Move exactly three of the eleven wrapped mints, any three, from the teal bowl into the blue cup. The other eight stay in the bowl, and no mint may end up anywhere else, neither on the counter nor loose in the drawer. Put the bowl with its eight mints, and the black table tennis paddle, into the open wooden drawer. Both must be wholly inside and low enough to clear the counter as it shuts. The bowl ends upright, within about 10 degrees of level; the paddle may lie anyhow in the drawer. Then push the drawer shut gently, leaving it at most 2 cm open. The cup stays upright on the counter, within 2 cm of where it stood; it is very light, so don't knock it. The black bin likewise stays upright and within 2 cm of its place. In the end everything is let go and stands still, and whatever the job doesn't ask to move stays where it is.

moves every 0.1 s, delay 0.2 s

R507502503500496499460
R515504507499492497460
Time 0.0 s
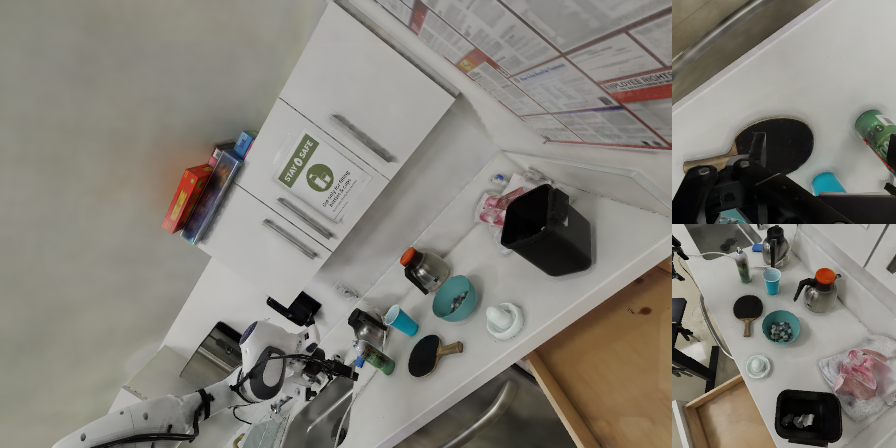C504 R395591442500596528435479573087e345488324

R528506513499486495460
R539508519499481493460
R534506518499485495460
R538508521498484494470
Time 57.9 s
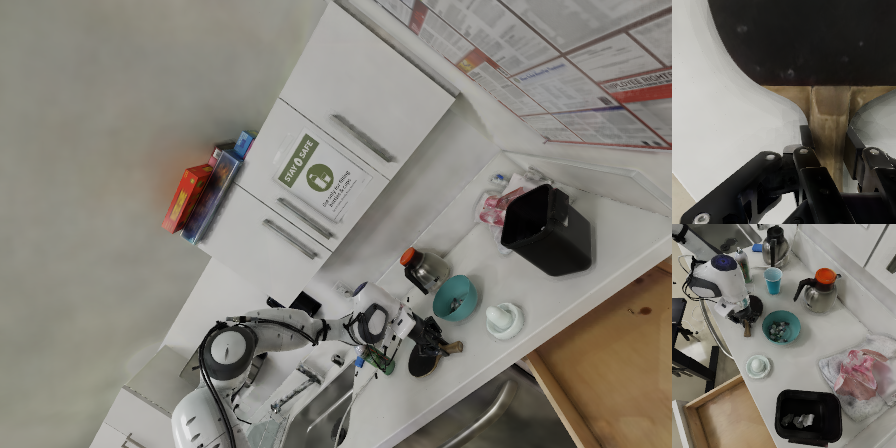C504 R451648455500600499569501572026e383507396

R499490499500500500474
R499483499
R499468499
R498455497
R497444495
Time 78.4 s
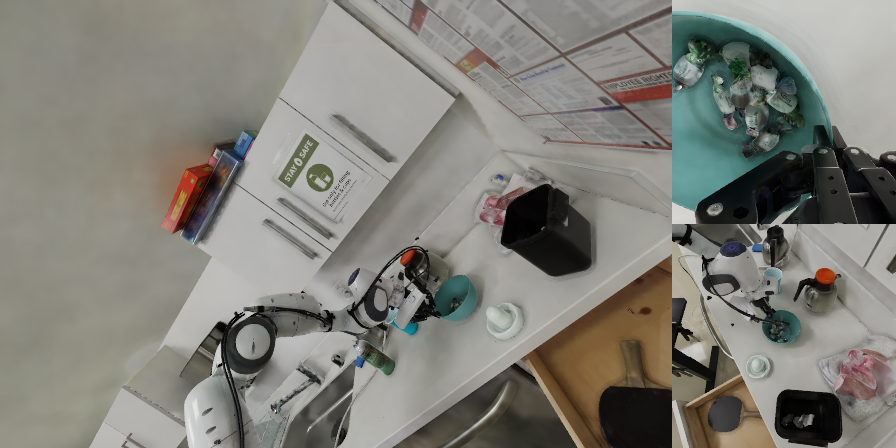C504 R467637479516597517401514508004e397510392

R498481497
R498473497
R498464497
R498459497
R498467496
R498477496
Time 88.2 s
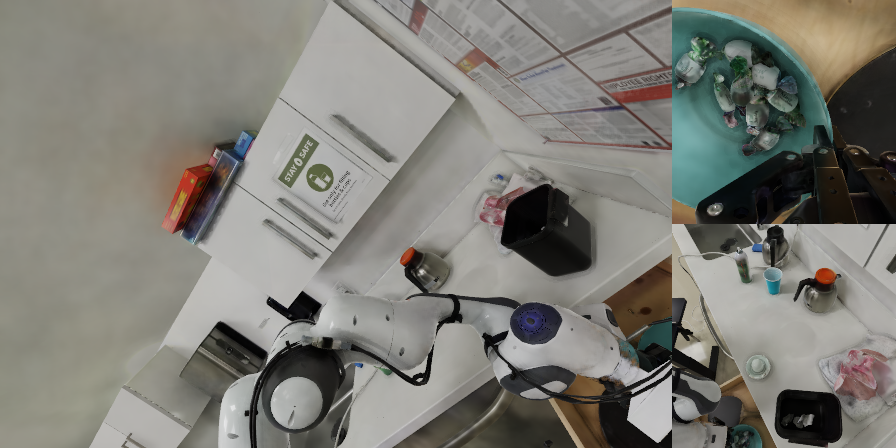C504 R518678365516597516401515508004e434530355

R498500501
R498500501
R498500501
R498500501
R498500501
R498500501
R498500501
R498500501500500501522
R498500501500500501522
R498500500500500501521
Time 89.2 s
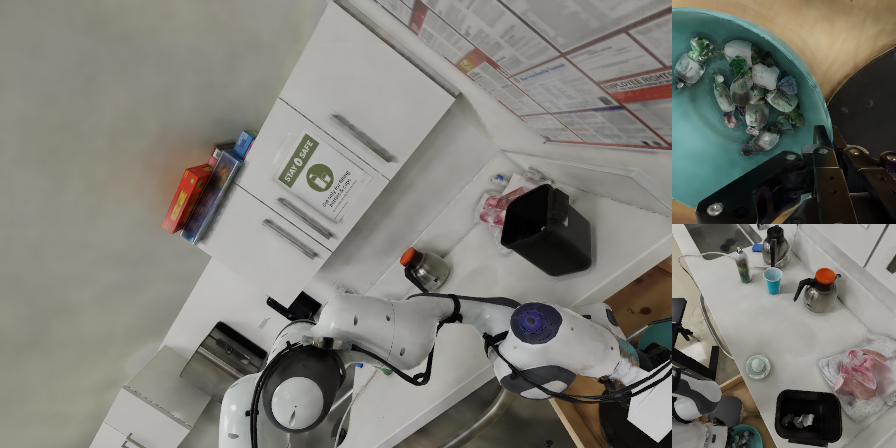C504 R518678365516597516401515508004e434530355

R499499499500500501511
R498487497
R496476494
R494461492501501501500
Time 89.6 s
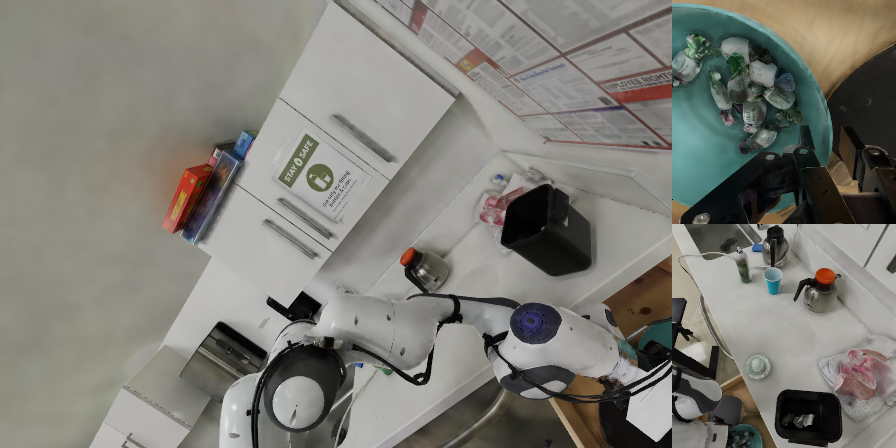C504 R518679366515597516401514507026e434530356

R490447490502502501500
R485434485505503502500
R479426480508504503500
R475437468509505503500
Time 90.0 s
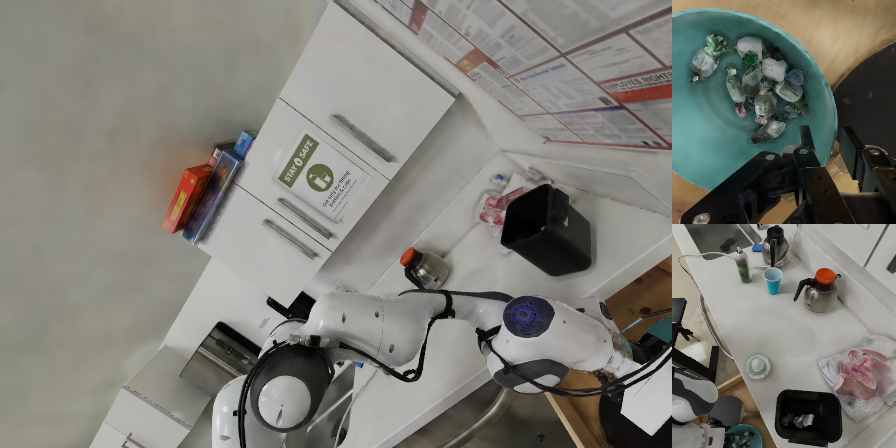C504 R519671365516597517401515508026e431525354

R473452459509505503500
R472467455509504503500
R472481455509503503500
R474488456509502502500
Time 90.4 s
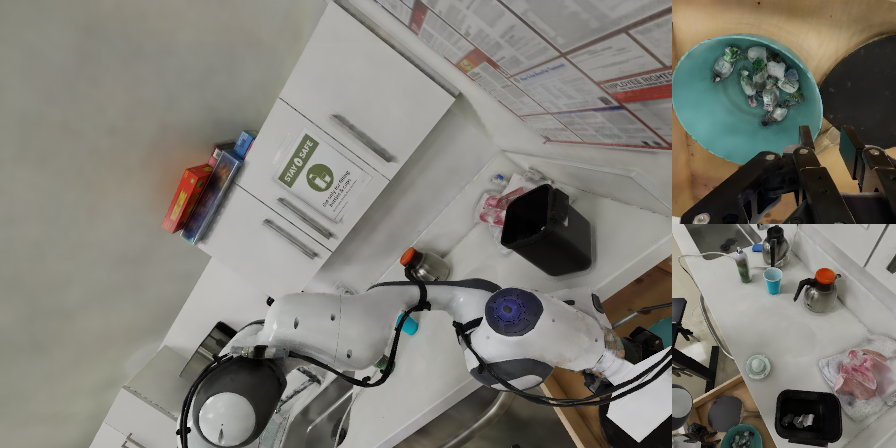C504 R516655356516596523402513514026e424513348

R477491456508502502500
R483491470506501501500
R484491471506502501500
R484491470507502501500
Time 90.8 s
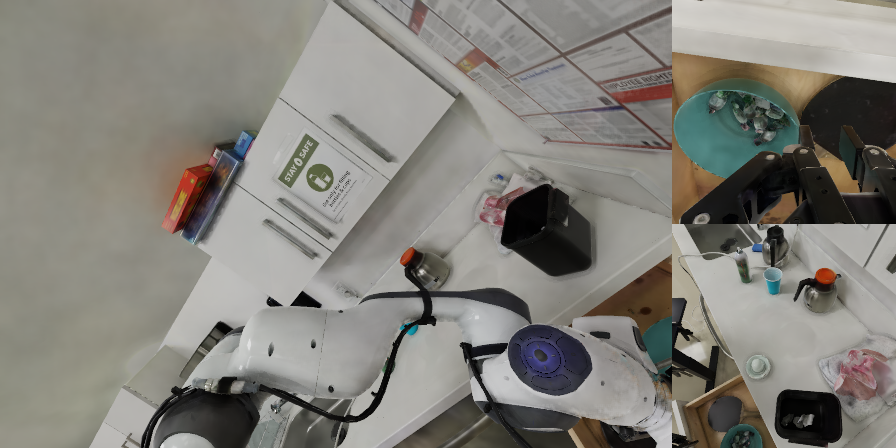C504 R509653341514594530402509518026e421510339

R482491464508502501500
R485491471506501500500
R486498470507502500500
R486505471507502501500
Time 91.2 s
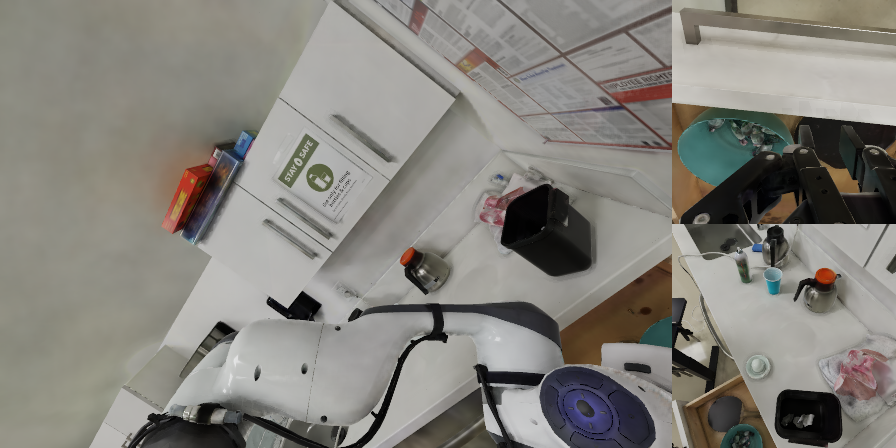C504 R506654332514593534402507521026e420509333

R486512468508502501500
R489525472508502501500
R494537478507502501500
R499545485507502501500
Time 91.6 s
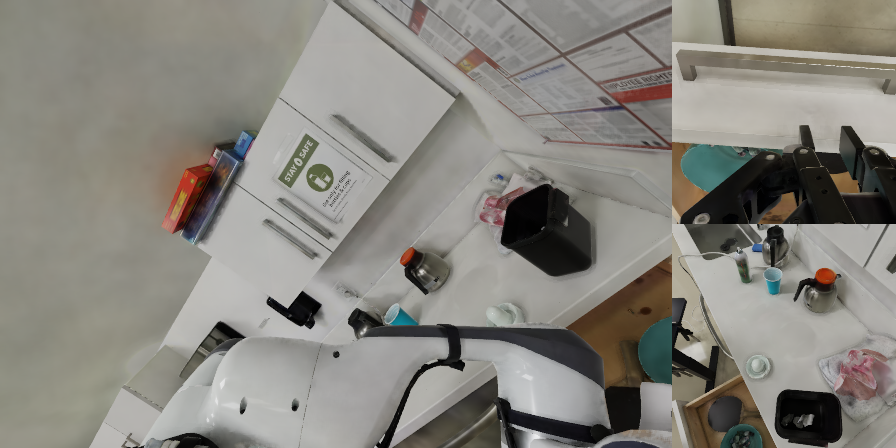C504 R501656322514591539403504524026e419510327

R503547493506502500500
R506543497505501500500
R508537498504501499500
R509529497503501499500
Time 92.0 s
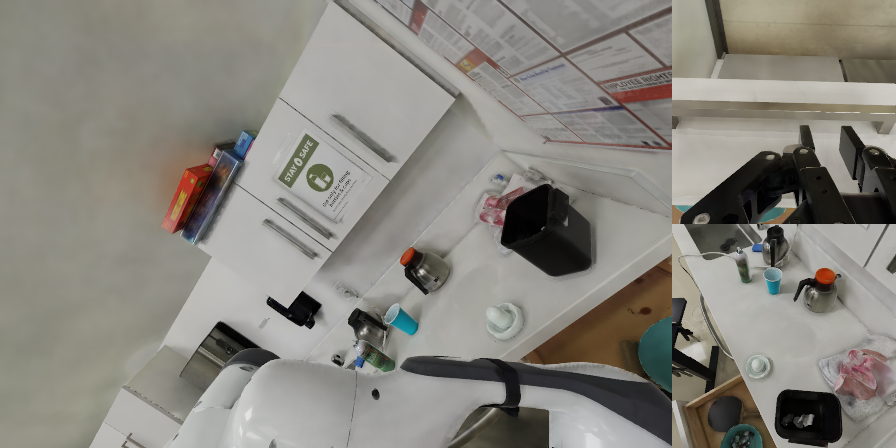C504 R497668318513589544403501526026e424518321

R510523496502501498500
R509515495
R508512495
R507510495501501498500
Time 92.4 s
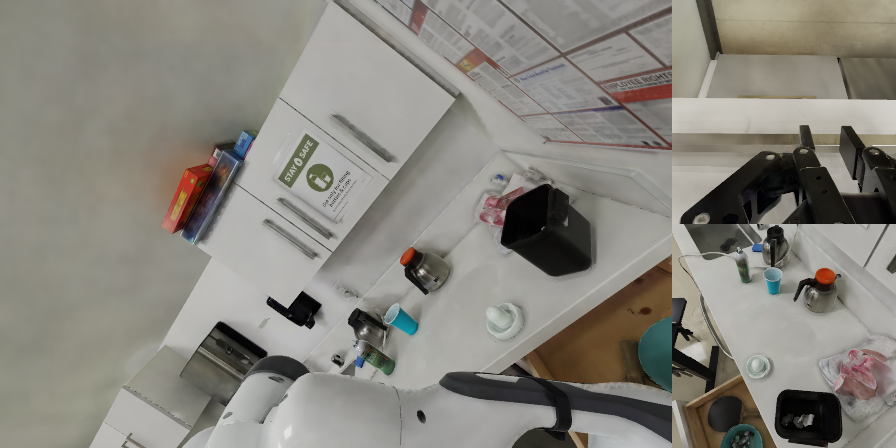C504 R498677319512588547403499526026e428525319

R507510495
R506511495
R506512495501502499500
R505512495
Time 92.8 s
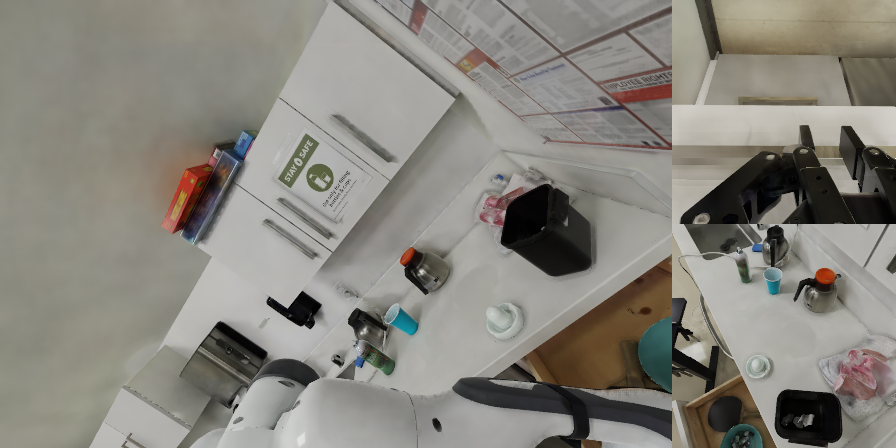C504 R498680318512587547403499526026e429528318

R505510495
R505506495
R506503495
R506501495
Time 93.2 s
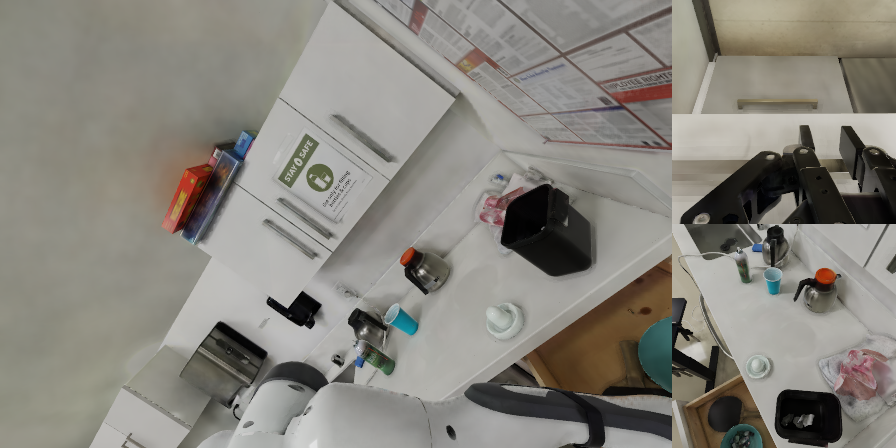C504 R498683318512587548404498527026e430530317

R506501496
R505501496
R504501496
R502502496
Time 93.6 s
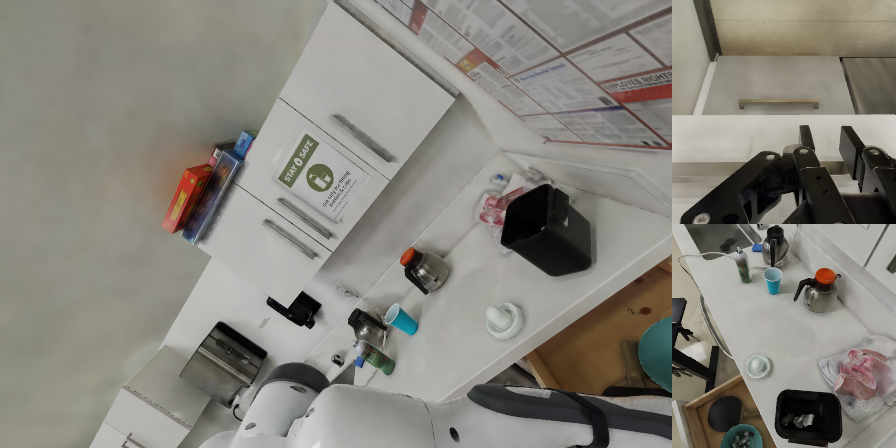C504 R499683318512587548404499527026e430531317

R501502498
hold
hold
hold
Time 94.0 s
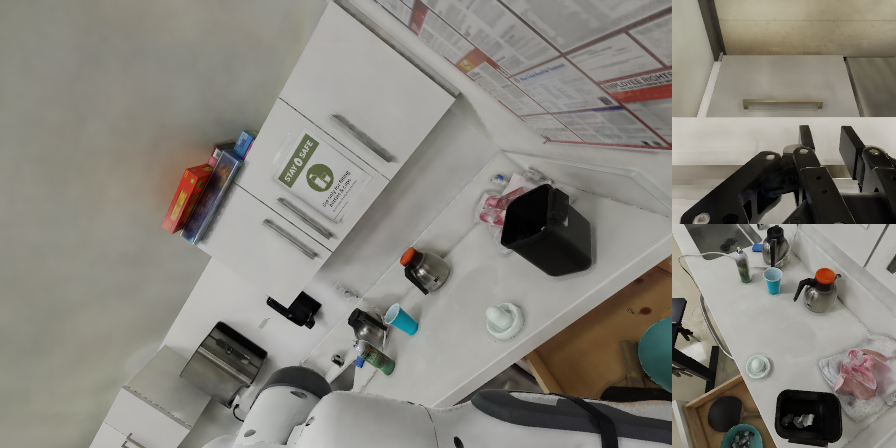C504 R499683317514587548404500528026e430531315

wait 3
R501499506
R503499513
R504499519
R504500522
